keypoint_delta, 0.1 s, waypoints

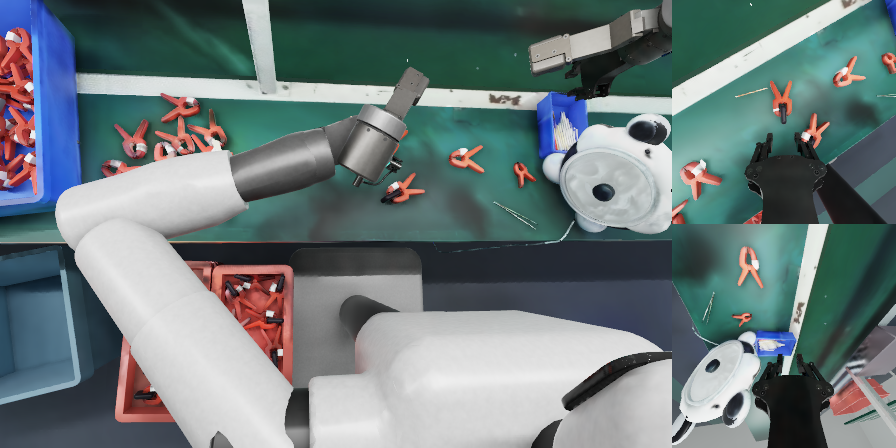R 479 523 326, 19 97 17, -15 -14 98, 26. L 153 647 218, 26 93 25, 86 -10 -51, 41. Camera 718, 10 99 13, 99 -10 0

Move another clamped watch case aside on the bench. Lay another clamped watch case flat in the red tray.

R503500501500501495498500504 L501500500497500501505499498
